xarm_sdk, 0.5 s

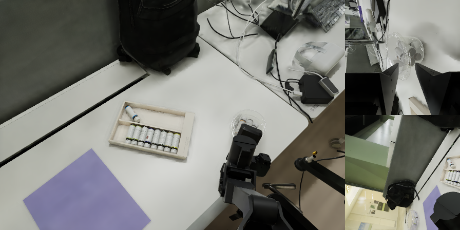R 240 -377 86, 33 -78 -53, -20 49 -85, 30. Camera 155 2 772, 39 -34 -85, -66 -75 0
arm.set_servo_cartesian([240.3, -376.7, 86.4, -122.0, 0.0, -157.4])
arm.set_gripper_position(292)

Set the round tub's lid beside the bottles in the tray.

arm.set_servo_cartesian([247.3, -392.5, 85.3, -119.8, 0.1, -157.3])
arm.set_gripper_position(304)
